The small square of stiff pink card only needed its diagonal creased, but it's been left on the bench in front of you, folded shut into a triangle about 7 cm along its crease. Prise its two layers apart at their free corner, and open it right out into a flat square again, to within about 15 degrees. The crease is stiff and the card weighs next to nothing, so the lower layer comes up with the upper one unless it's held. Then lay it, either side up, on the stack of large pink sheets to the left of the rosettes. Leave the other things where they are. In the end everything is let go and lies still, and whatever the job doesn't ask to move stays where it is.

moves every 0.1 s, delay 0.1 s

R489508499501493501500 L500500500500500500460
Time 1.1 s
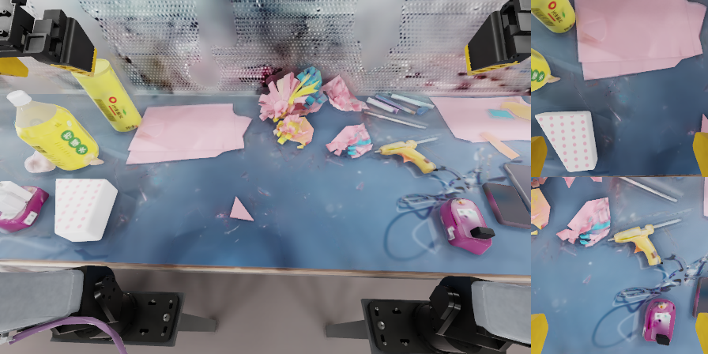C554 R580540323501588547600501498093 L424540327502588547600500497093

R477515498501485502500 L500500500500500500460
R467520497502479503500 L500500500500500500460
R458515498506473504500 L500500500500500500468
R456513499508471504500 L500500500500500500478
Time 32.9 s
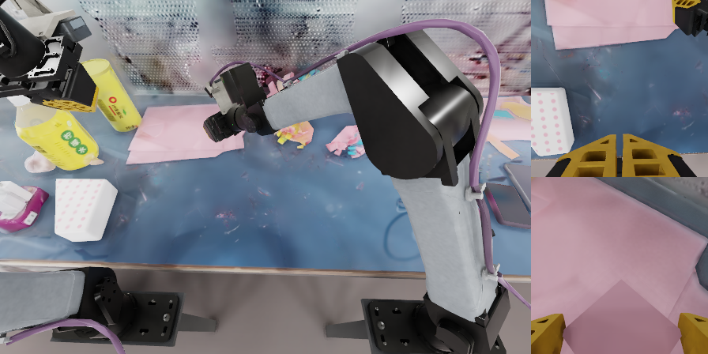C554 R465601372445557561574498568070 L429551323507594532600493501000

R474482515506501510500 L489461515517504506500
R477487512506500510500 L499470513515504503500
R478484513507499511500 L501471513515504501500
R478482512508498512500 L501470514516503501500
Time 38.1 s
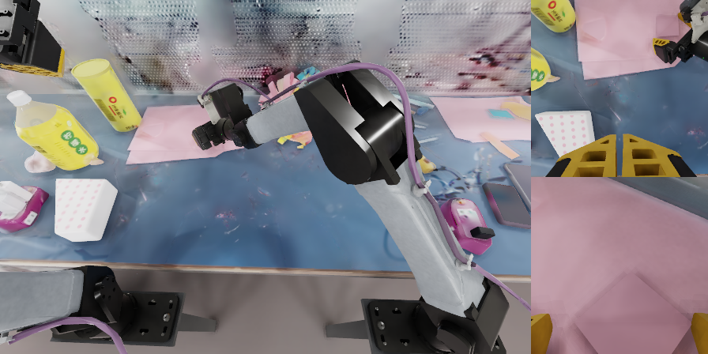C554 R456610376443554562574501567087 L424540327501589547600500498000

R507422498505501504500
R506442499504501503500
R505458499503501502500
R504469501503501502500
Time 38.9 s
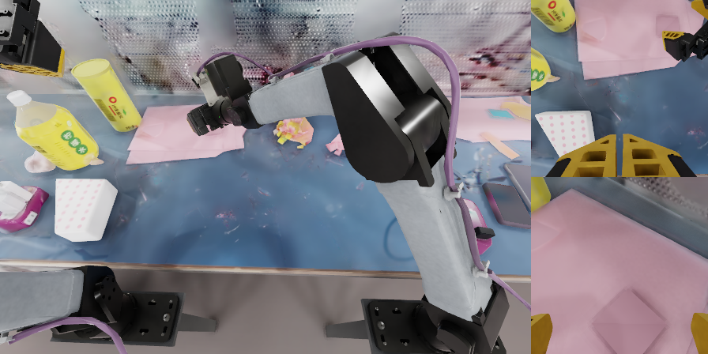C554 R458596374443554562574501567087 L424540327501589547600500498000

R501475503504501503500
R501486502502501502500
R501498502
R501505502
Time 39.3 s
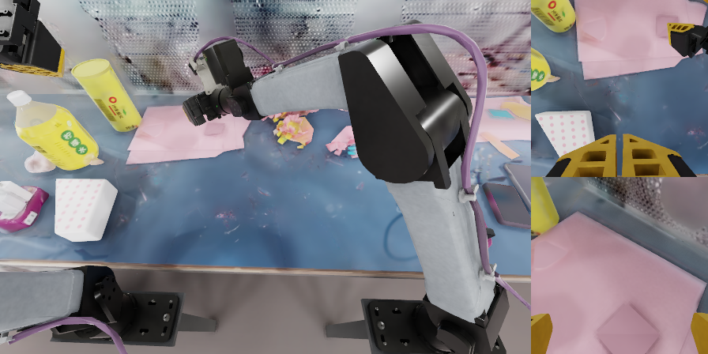C554 R458588375441549564574501567087 L424540327501589547600500498000

R501505502
R501505502
R501505502
R501505501
R500505501
R500505501
R500505500
R499504500
R509496493498503499500 L500500500500500500490
R519487486496505498500
R527478479494507497500
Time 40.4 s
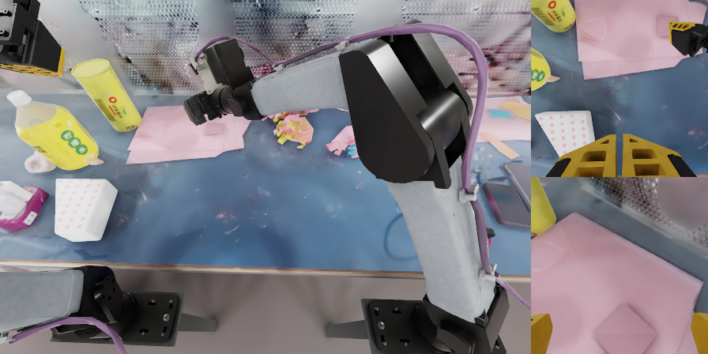C554 R459588375443550565576501565087 L424540327501589547600500498000

R532464474493509498500
R532455474494509499500
R524467479496507499500
R527479478494507497500 L504507506500504500514
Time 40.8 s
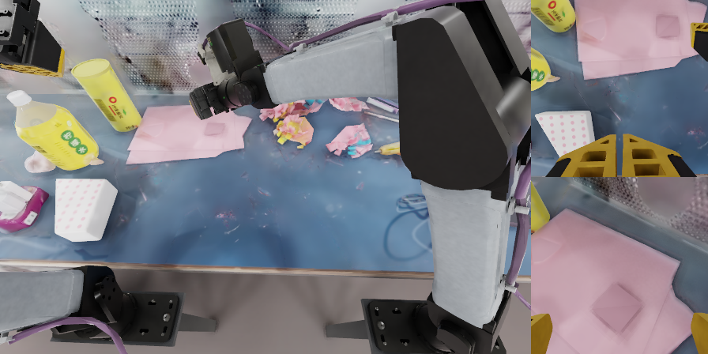C554 R467578370449554567581503559087 L424540327501589547600500498000

R532490476491508495500 L508513512499507500507
R538491471489509494500 L511519518499510501500
R531488477492507496500 L511518517499509501500
R534483479493507497500 L514524522499512501500
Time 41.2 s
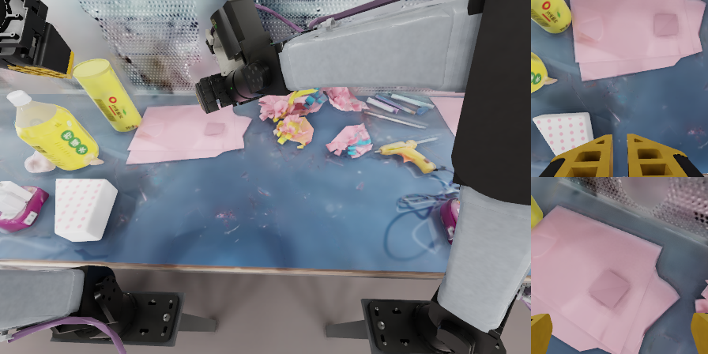C554 R474573365455559567585505553087 L426542329503589545600500494005

R539486479492508497500 L517527527500515501500
R547490476490509495500 L521533532499518501500
R538493480492507496500 L517527526500515501500
R538492480492507496500 L519526527501516500509
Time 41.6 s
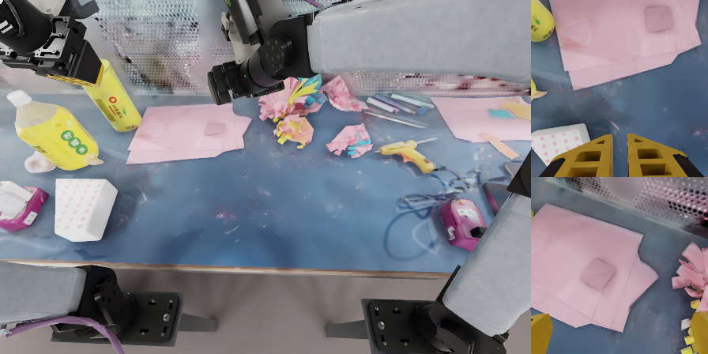C554 R484567361461563567589506546087 L429550336506591541599501484005

R540495478492507495500 L521526528502518500509
R547496475490509495500 L526531532500520499505
R538496479492507495500 L522528526500517499500
R539494479492507496500 L522529525500517499505
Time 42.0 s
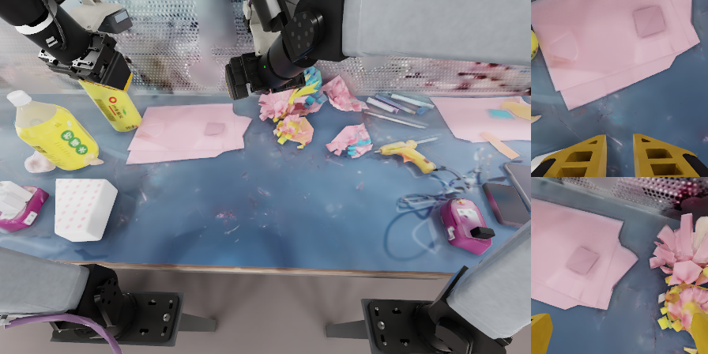C554 R495564357467567567592507539087 L434557343509592538596503471013

R540495477491507496500 L523528525500518499505
R547495475490508495500 L527532529500520498500
R538496477492507496500 L523527524499517498500
R537496476491507496500 L523524525501517498506
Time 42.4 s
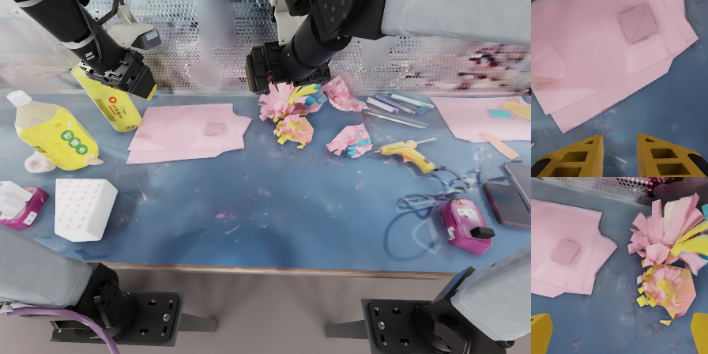C554 R506559354474571566595507531087 L438566350513594533591502458018

R539499474490507495500 L524521527502518498506
R546498473489508495500 L528523532502520498500
R538496477491506496500 L524518527502517497500
R537493476491506496500 L524519525502517497505
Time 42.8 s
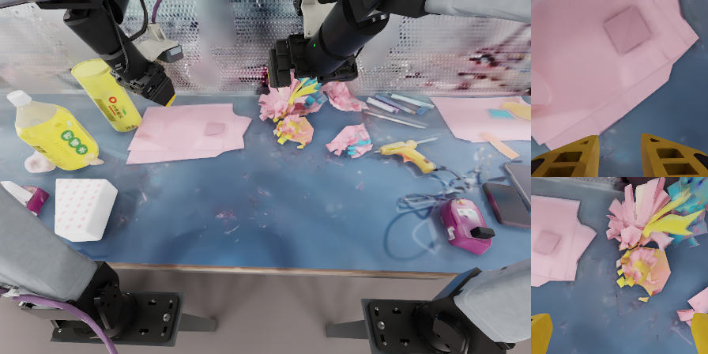C554 R517557351481575563597506523087 L443575357516595527584501446023

R537492474491506496500 L524519525502518497505
R542489473490507496500 L527523530502520498500
R533485477494506498500 L524520523501517497500
R533482477494505498500 L522521519501514497500
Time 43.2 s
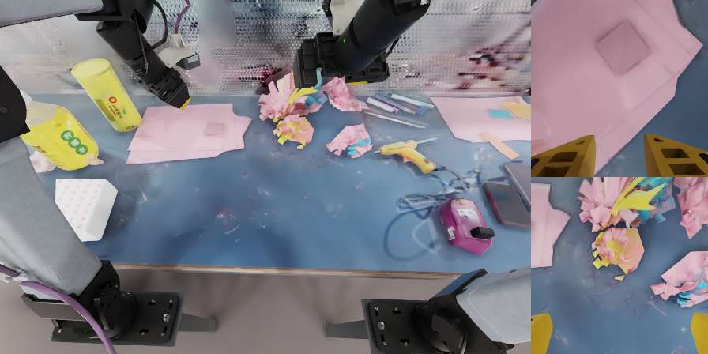C554 R528557347489581558599504514087 L447582365519595524576501435028

R535483475493505498500 L521519517501512497500
R542483474492507498500 L523521521502512497500
R532486476493504498500 L521518517501511497500
R528486474492503498500 L519519513501508496500
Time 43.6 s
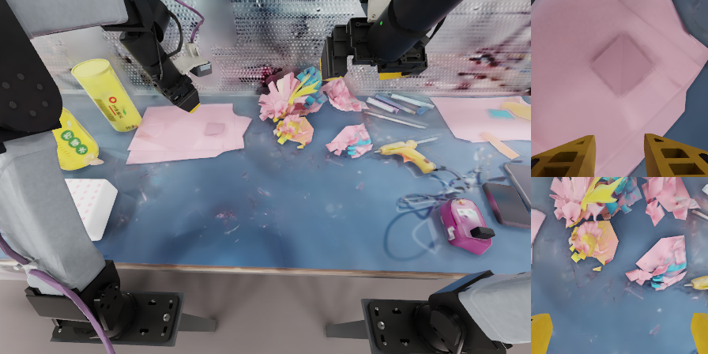C554 R540552344496583555600502504087 L451588370520596521570501429028

R526487474492502499500 L517516511502506496500
R528488474492502499500 L517515512502505496500
R526490475492502498500 L517516511501505496500
R518490476493499498500 L516515509501505496500
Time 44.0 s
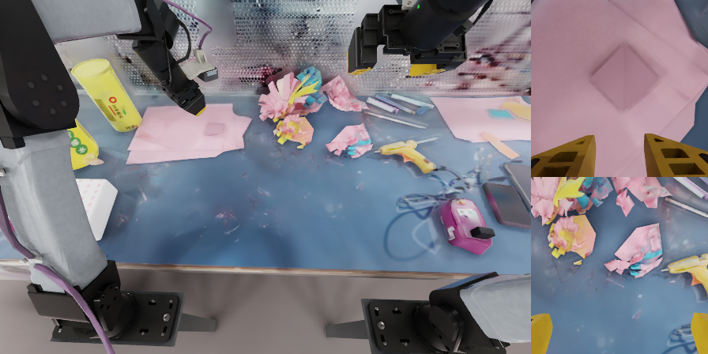C554 R550549341501586552600501496087 L452592373521596521569501427028

R509492479495497499500 L515514509501504496500
R503495482496496500500 L515512509501504496500
R500496484497496500500 L515513508501504496500
R498496486497496500500 L515513507501504496500
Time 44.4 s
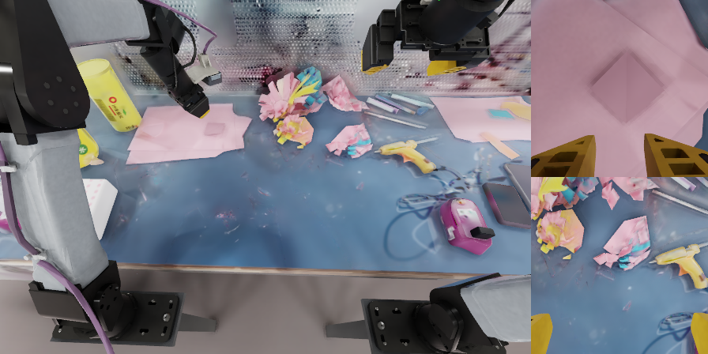C554 R553548339504587549600499493087 L454596375521596521568501427028

R498496486497496500500 L515512506501503496500
R498496487498496501500 L514512506501503496500
R498495489499496501500 L514514506500503496500
R498496492499497501500 L513512504500503496500
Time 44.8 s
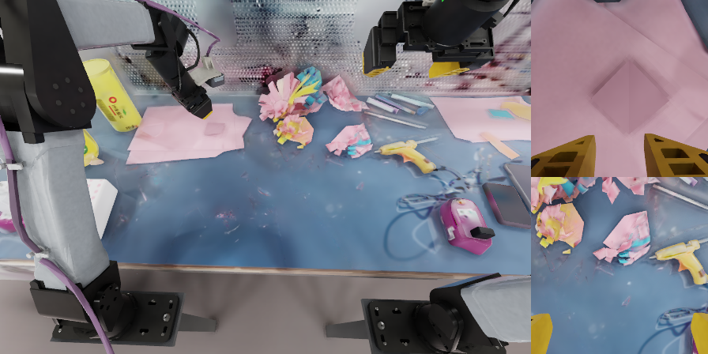C554 R553547336503588548600499495087 L455598377521595522567502426028

R499499496 L512509503500503496500
L512505502500503496500
R500502501 L512504502500503496500
R500502502 L512504502500503496500
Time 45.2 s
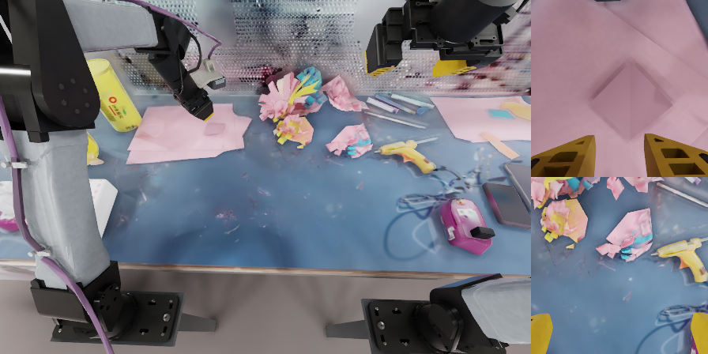C554 R553546334501588547600500497087 L455599377521595521567502426028

R500501502 L512505501500503496500
R500501502 L510505500500502497500
R500501502 L507503500
R500502502 L503502500
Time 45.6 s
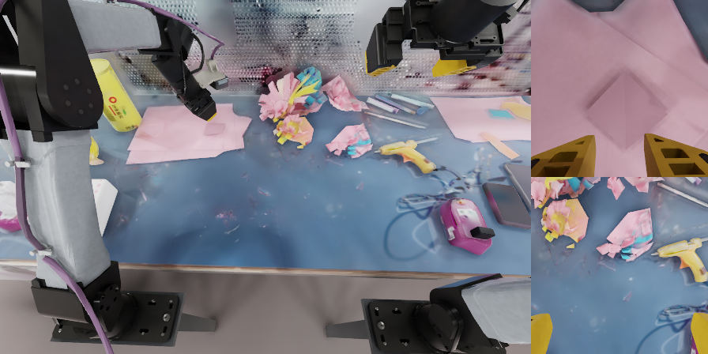C554 R553546334501588547600500498087 L457600378524595521566500425028

R500502502 L500503499
R500502502 L499503498
R500502502 L499503498
R500502502 L498503497
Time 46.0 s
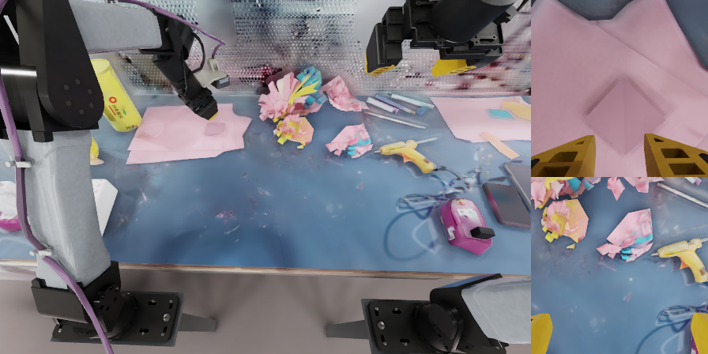C554 R553546335501588547600500498087 L458600378525594522566500425028

L498503497
L499503497
L499503497
L499503498
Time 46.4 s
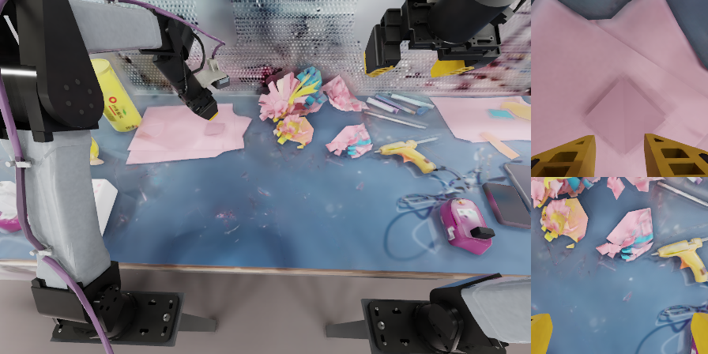C554 R553547335501588547600500498087 L458600378525594522566500425028

L499502499
L499501499
hold
hold
hold
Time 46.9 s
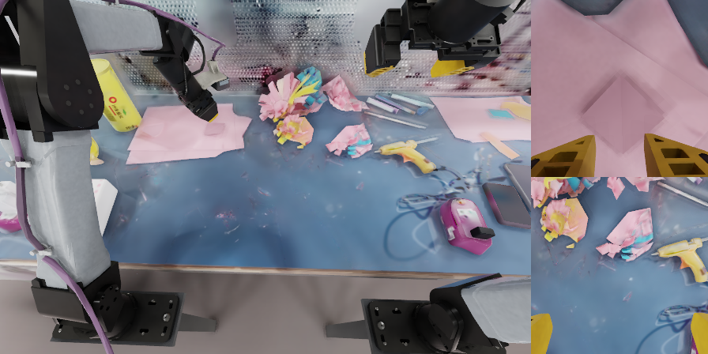C554 R553547335501588547600500498087 L458601377525594521566499425028

hold
L501506501500500500518
L503514501500500500518
L504520501500500500509
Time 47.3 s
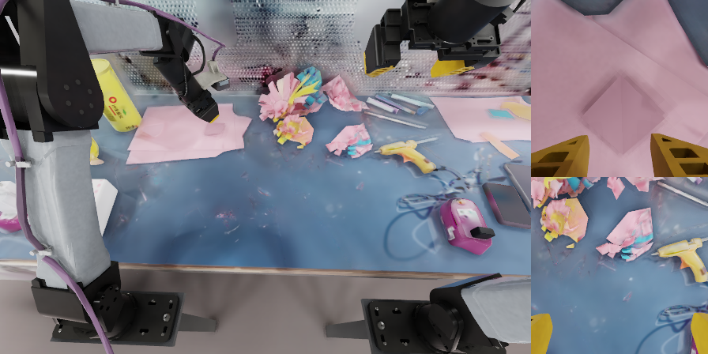C554 R553547335501588547600500498087 L458601378525594521566500425041

L505522501
L505516502
L505512504
L504509504
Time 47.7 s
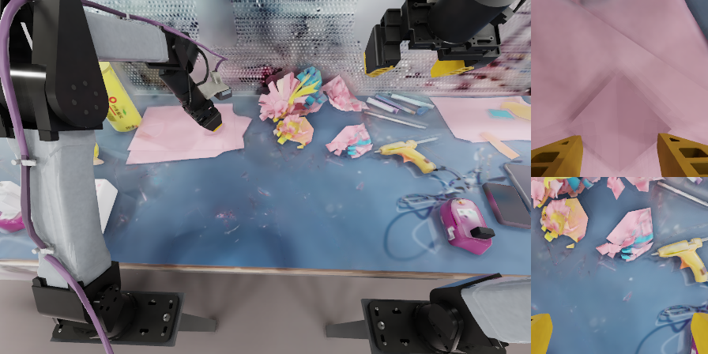C554 R553547335501588547600500498087 L459608377525595520565499424045

L504507503
L503508502
L503508502
L502508501
